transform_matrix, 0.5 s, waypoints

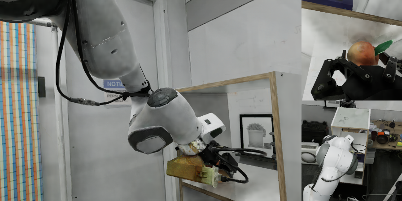R 664 -68 27, 70 13 -70, -19 98 -1, 87. Camera 148 -455 244, 58 81 4, 81 -58 -7
matrix: -0.691 -0.187 0.698 0.664 -0.138 0.982 0.126 -0.068 -0.710 -0.010 -0.705 0.027; gripper: 0.087

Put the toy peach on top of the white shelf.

matrix: -0.698 -0.179 0.693 0.663 -0.127 0.984 0.125 -0.067 -0.705 -0.001 -0.710 0.027; gripper: 0.045
